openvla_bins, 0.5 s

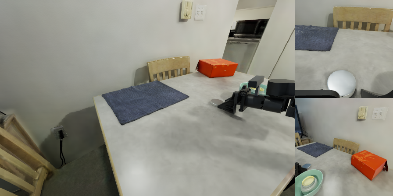R 386 32 595, -58 -20 79, 80 -33 50, 74. Camera 351, -3 -86 -51

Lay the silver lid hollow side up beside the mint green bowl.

123 129 137 128 128 128 255
